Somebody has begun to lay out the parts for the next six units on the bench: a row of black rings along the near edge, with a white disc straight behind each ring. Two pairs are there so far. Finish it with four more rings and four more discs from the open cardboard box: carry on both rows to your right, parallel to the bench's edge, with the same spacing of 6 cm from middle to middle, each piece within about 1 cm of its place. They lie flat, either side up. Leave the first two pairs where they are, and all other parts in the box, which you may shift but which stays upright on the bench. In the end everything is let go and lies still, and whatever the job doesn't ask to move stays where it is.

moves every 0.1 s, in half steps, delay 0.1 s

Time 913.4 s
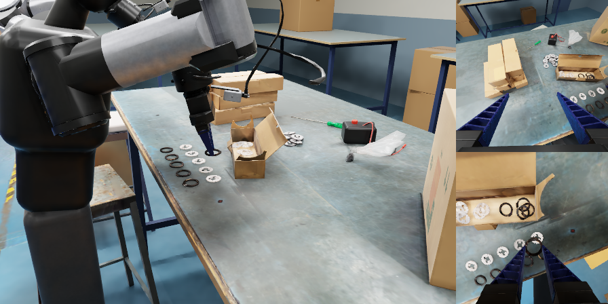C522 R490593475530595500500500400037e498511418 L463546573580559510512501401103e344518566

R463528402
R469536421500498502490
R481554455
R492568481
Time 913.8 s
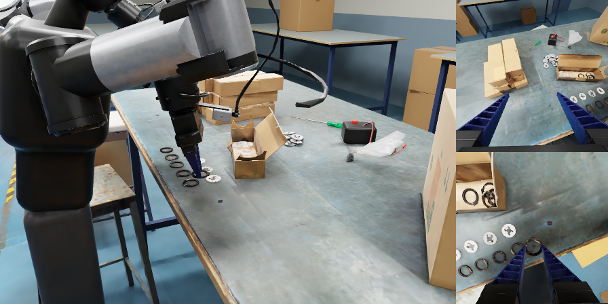C522 R484599458529596501501501400037e498513403 L463546573580559510512501401103e344518566

R492554494
R493532496
R498514500500498502514
R498506500500500502508
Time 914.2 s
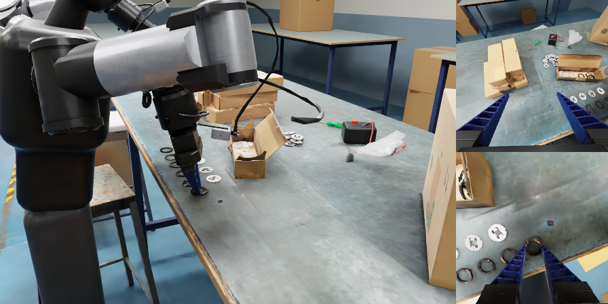C522 R483608456528596501501500400038e499518403 L463546573580559510512501401103e344518566

R500500500500500500505
hold
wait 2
R503486503
R503474505
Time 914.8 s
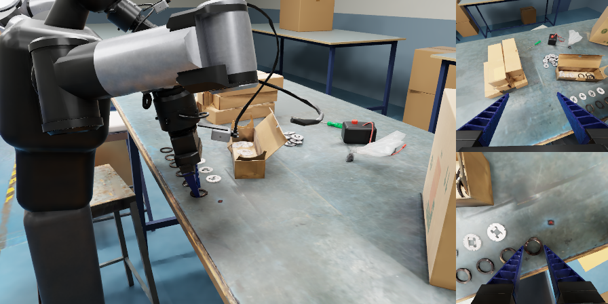C522 R483608456527596500502500400045e499518404 L463546573580559510512501401103e344518566

R520466532503506497500
R531464554505512497500
R543458580507514496500
R550454593507516496500
